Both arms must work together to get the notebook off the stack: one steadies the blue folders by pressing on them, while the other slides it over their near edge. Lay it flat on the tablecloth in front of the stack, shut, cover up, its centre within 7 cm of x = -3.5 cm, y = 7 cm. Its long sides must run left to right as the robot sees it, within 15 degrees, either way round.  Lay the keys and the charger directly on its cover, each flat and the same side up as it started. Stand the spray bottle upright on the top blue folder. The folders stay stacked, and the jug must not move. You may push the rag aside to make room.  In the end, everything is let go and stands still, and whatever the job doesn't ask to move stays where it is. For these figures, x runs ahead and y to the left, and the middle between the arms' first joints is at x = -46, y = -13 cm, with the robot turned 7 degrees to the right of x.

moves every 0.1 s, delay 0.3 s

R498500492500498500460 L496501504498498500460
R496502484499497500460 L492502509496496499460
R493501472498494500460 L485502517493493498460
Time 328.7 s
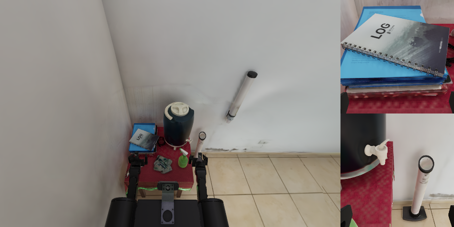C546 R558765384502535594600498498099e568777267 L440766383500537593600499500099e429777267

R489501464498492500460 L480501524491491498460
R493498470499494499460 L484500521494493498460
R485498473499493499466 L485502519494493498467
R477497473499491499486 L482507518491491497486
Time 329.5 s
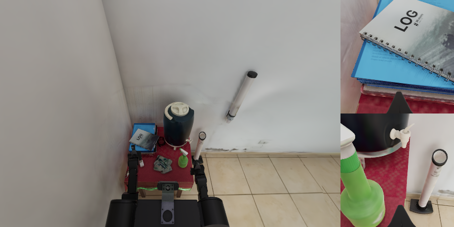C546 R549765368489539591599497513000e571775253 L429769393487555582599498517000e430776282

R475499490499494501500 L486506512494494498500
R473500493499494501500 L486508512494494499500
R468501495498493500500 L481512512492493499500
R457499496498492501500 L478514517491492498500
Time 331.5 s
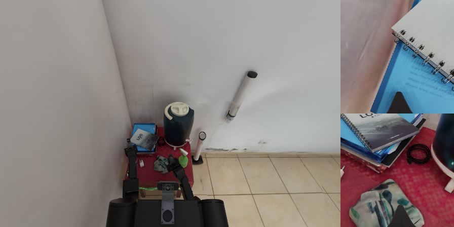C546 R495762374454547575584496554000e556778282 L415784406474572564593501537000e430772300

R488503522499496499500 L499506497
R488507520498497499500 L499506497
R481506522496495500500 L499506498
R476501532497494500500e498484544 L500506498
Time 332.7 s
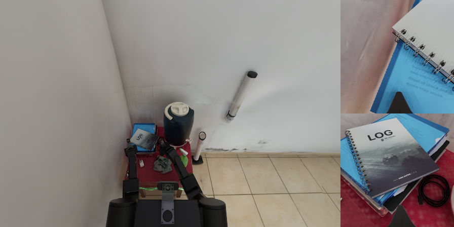C546 R477759401443550565574498567000e552767316 L414784406474572565593500538000e430772300

R488513519497498499500 L500505498
R487515511497498500500e498488516 L500505498
R488520509e500489513 L500505498
R491523511498498498500 L500505498
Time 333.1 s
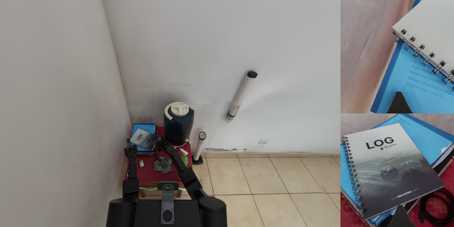C546 R471761410440551562571498570000e551760325 L414784406474572565593500538000e430772300

R497520511497500498500 L500505498
R496517507497500499500 L500505498
R494510503 L500505498
R493509501e501493507 L500505498
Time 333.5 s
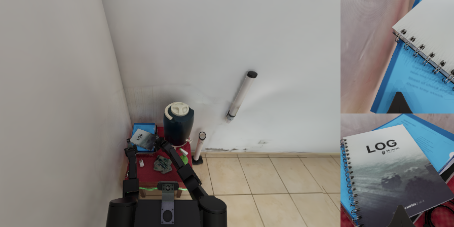C546 R467765414439551560569498572000e549756330 L414784406474572565593500538000e430772300

R495509502e503492508 L500505498
R497511503 L500505498
R504514505 L500505498
R503515504 L500505498
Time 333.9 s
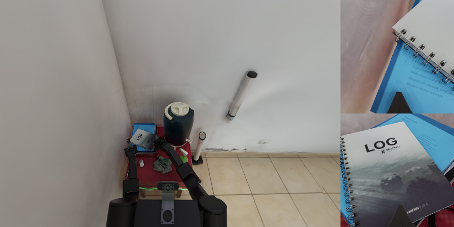C546 R463768415438551559569500573000e548755332 L414784406474572565593500538000e430772300

R501511502 L500505498
R501507501 L500505498
R501504501e504496504 L500505498
R501504501e504496504 L500505498
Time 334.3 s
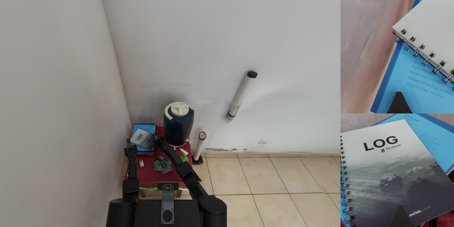C546 R463771417438552559569499572000e548753334 L414784406474572565593500538000e430772300

R502504501 L500505498
R506506502 L500505498
R505505501 L500505498
R502502500 L500505498
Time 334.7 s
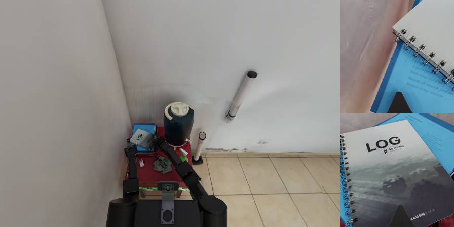C546 R462771416438552559568499573000e548752335 L414784406474572565593500538000e430772300

L500505498
L500505498
L500505498
R494504504 L500506498
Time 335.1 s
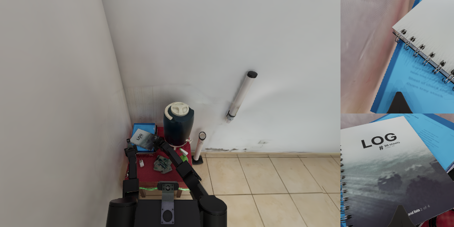C546 R463772417439553559569499573000e549752335 L414784406474572565593500538000e430772300

R490506509 L500508498
R483510516 L500508498
R473508518 L501508498
R477512512 L501508497
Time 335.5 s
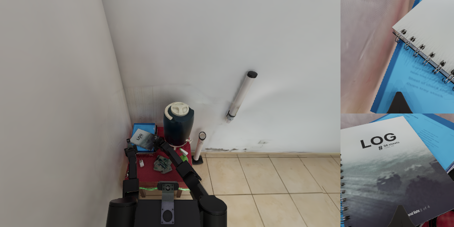C546 R463773418439552559569500572000e548751336 L414784406474572565593500538000e430772300

R487517506 L501508497
R496522500e494492506 L501508497
R499525496e498495503 L501508497
R498520493 L501508497
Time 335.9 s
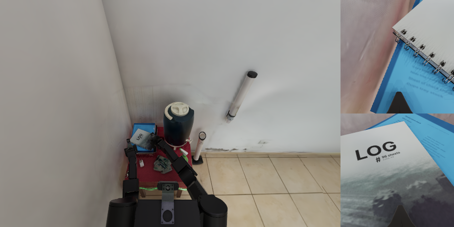C546 R456776424437551559569501572000e541745340 L414784406474571565593500538000e430772300

R501525490 L501508498
R502524482 L501508497
R502524473497500498500 L501508497
R502524467497499497500 L501507497
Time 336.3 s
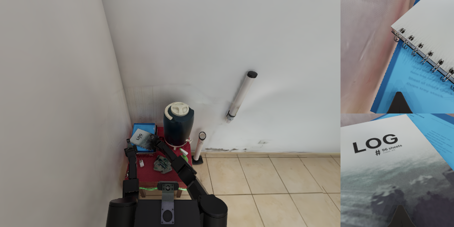C546 R455780424437549560569499573000e540744341 L414784406474571565593500538000e430772300

R501523465497498497500 L501507497
R501523464496498497500 L501507498
R501523464496498498500e513518483 L501507498
R501523465497498498500e513515485 L501507497
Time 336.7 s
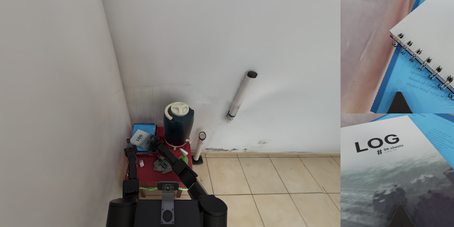C546 R455781420438548562570499571000e542748338 L414784406474571565593500538000e430772300

R501524467497498497500 L501507498
R501524474496499497500 L501507498
R500524480495498497500 L501507498
R501515485496498497500 L501507498
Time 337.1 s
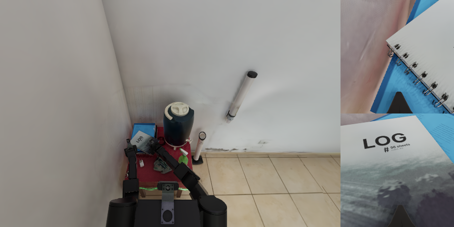C546 R455781412438548562570498572000e546752334 L414784406474571565593500538000e430772300

R501507486496499497500 L501507498
R501496487497499498500 L501498499
R500486490 L501490501
R500482490 L501478499
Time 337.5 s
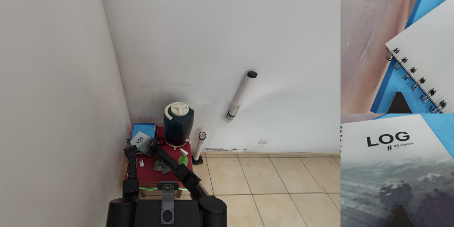C546 R455781409438550561570499572000e547754333 L414784406474571565593500538000e430772300

R498477490 L500467498
R502476483505498502536e516502497 L503461489504501502540
R510477478509497501536e525505492 L507459481506502503540
R511485479508496499529 L507469482506502503540
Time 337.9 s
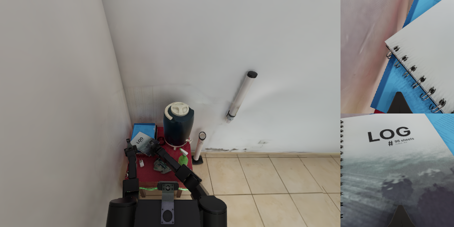C546 R457778406440554559569499572000e550754332 L415783404476576560592499538000e430772300

R511489479508496500508 L509479479505502503540
R511488477511495500500 L512481475505503502540
R517490473512495499500 L516484468505504502540
R513495480507497499500 L514485480504503502527
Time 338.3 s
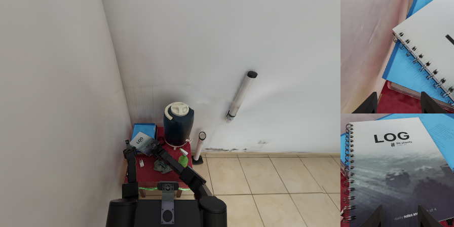C546 R462773401439550562568493573035e558756330 L416776395476575561593499538049e430774294

R510492480508497500500 L514486481505504501513
R511488478511496500500 L513487476505504501500
R517491472511495500500 L513488467505504501500
R514496481507497499500 L511491477504503501500
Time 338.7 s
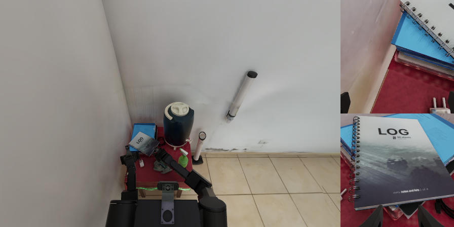C546 R469772395438544565565482574036e567758325 L419777383476575562593500537098e431776283

R511493481508496500500 L510488480505503501500
R511487478511495500500 L510488476505503500500
R518491473511496499500 L510490467505504500500
R514496480507497499500 L508493476504503501500
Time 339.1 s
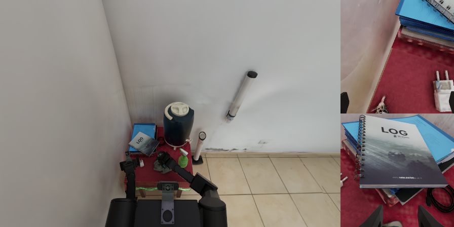C546 R475771388436536567562472574036e576759320 L421778372476574563594501534099e431777270

R510493479507496500500 L506490478504502501500
R512488478511496500500 L506488476505502500500
R518492473511496499500 L507489468505503500500
R513497479506497499500 L506493476503502501500
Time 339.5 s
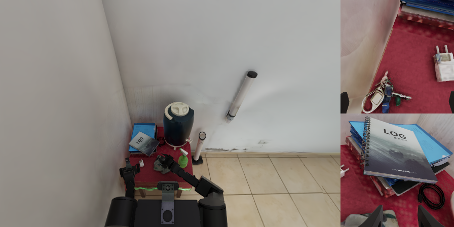C546 R482769382434529569558462572036e585758315 L423779360478574564595501531099e431777257

R508494482505497500500 L506490482504502501500
R506490485507497501500e510501486 L506488487506502500500
R508493483506497500500e511501485 L506490483504502500500
R509495487505499500500 L504493484
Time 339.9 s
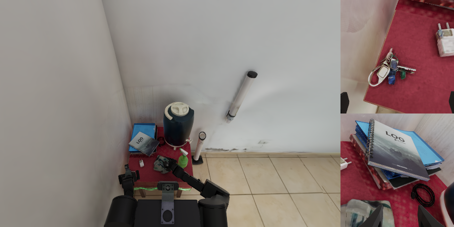C546 R489768376431522569554452569036e593757310 L424780349479572566596501529099e431774243

R507490492505499501500 L505489492504502500500
R503491494503499501500 L504488497505501500500
R503492494503499501500 L503489497504501500500
R503492494504499501500 L504489498504501500500
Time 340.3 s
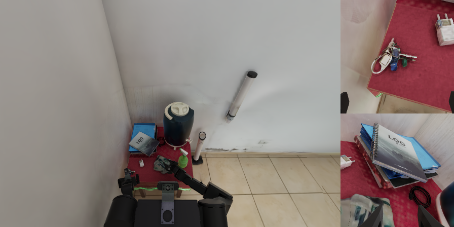C546 R492768371430519569552447567036e596757306 L425781342480572566596501527099e432771236

R504493493503499501500 L504489497504501500500
R503493493503499501500 L504490496503501500500
R503493493504499500500 L504490497503501500500
R502493493503499500500 L504489499504501500500
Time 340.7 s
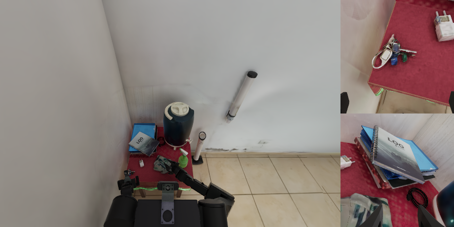C546 R493767370429517568551445566036e598756305 L425781339481572567596501527099e432770232

R501494495 L504489502504501500500
R499494496 L504489503504501500500
R498494496 L503489505504501500500
R498494496 L503489505503501500500
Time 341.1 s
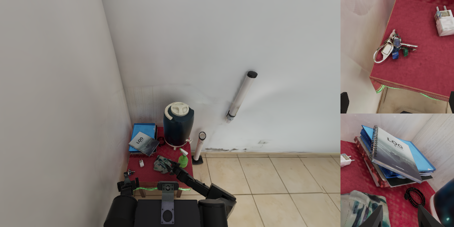C546 R495767369429515568550443565036e600755304 L426781336481572567596501527099e432768229

R498494496 L503489505503501500500
R498496498 L503489505504501500500
R499497499 L503491504503500500500
L502495503
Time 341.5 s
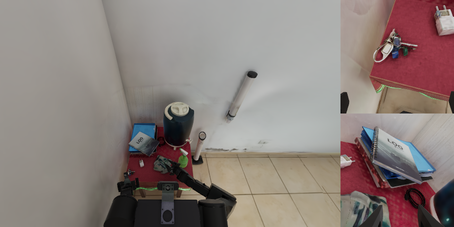C546 R495766368428515568550443565036e600755304 L426781336481571567596501526099e432768229

L502497502
L501498502
L501499502
L500499502
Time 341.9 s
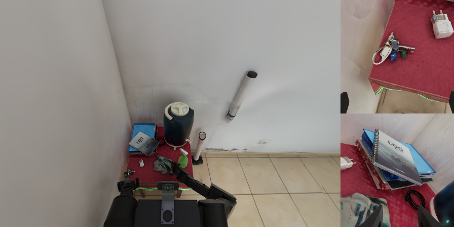C546 R494765367428514568550443565036e600755304 L426779336481570569597500526099e433768229

hold
hold
hold
hold
L501503503500498500486
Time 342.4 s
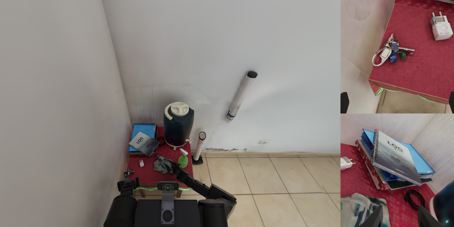C546 R495765367428514568550443565036e600755304 L426778337481570569597500526099e433769229

L501506506500495500486
L505513512500490498492
L508520515499487498500
L511524519499486497500
L511524518499487497500e518510526
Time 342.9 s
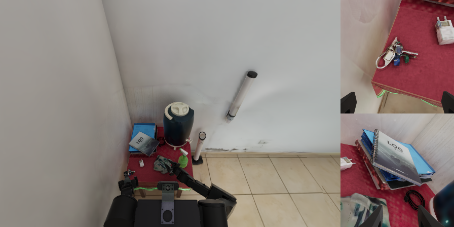C546 R495765367428514568550443565036e600755304 L425779339473568568594502535084e438771233

L509521515499490498500e504507522
L508517513498494501500
L503514509498494501500
L506513508499495498500e496504515
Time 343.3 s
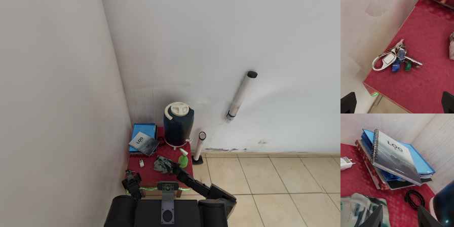C546 R495765367428514568550443565036e600755304 L427785344463569562585498552084e449775241

L505512506499495498500e488503513
L503509508499499501500
L500508507499498502500
L500508505498497502500
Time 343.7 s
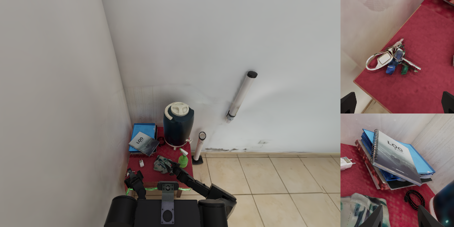C546 R495765367428514568550443565036e600755304 L428789348457570558579498561084e450776247

L503509506499496500500e486502513
L504507504e486502510
L503505504498504501500
L497503499
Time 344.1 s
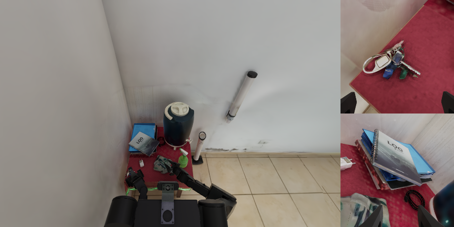C546 R495765367428514568550443565036e600755304 L428791349452569554573498568084e448777251

L496502499
L495502499
L495502499
L496502499
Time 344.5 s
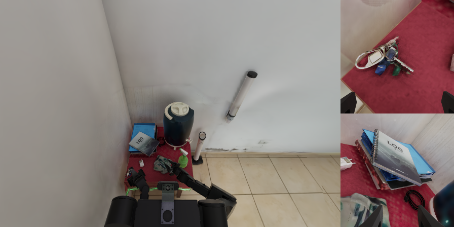C546 R495765367428514568550443565036e600755304 L430792351454570554575498566084e447778253

L499502499
hold
hold
hold
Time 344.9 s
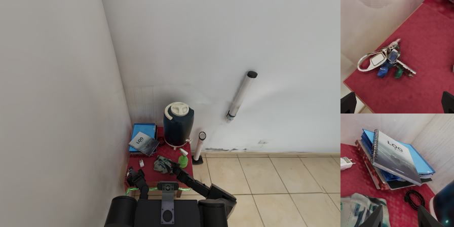C546 R495765367428514568550443565036e600755304 L429792351453570554575499566084e446778253

hold
L496505504
L493510507
L488515512
L484517515e480501515
L484516514e479500515
L487512512
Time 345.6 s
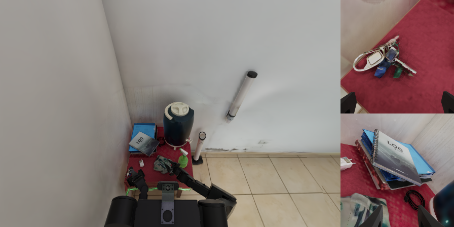C546 R495765367428514568550443565036e600755304 L428796353455571555576499565084e443778254

L497510510
L498508509
L497503506
L497500503
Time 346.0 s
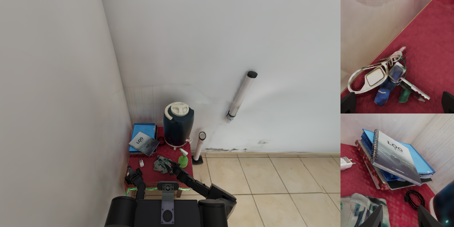C546 R495765367428514568550443565036e600755304 L423801356453570554576500565084e438778257

L498499501501499500495
L498500501501499500495
L499500501500499500490e496500502
L499500500500499500490e496500502
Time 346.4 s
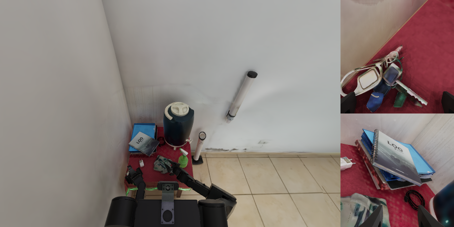C546 R495765367428514568550443565036e600755304 L423803358454570554576500565083e437778259

L499499502501501501490
L503499502501501500490
L503500501500500500490
L502499500500500500490
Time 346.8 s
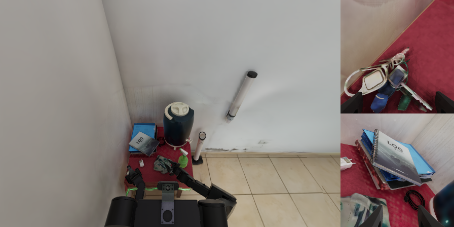C546 R495765367428514568550443565036e600755304 L421803358453570554575500566069e437778259

L502499501500500500490
L501499501500500500490
L501499501500500500490
L500499500500500500495
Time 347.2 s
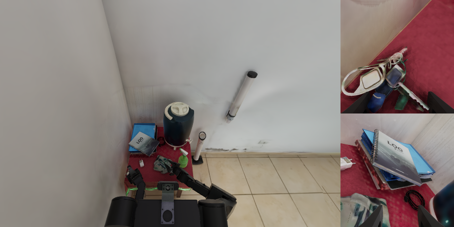C546 R495765367428514568550443565036e600755304 L422803358453570554576500566055e436778259

L500499500500500500495
L500499500500500500495
L500499500500500500505
hold
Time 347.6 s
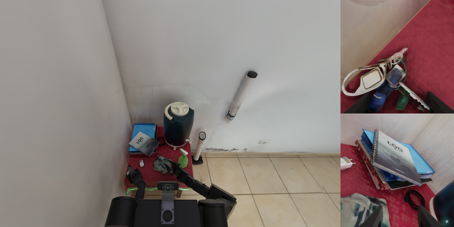C546 R495765367428514568550443565036e600755304 L422803358453570554576500565054e436778259

hold
L499492501
L500485501
L501473511
L501463520
L503455534504501500500
L505455539504501500500
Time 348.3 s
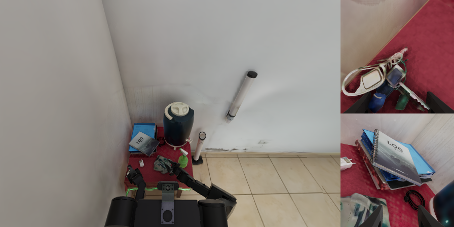C546 R495765367428514568550443565036e600755304 L423800358453572551575502566054e436778263

L506456542503501501500
L507459541
L508470538
L508480535500501499500
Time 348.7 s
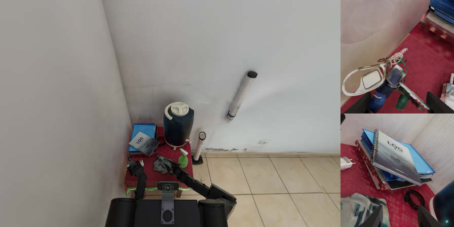C546 R495765367428514568550443565036e600755304 L424783372453570554576500565054e436778277

L509487531
L511493533
L514498537500502499500e518492531
L515502537e519491529
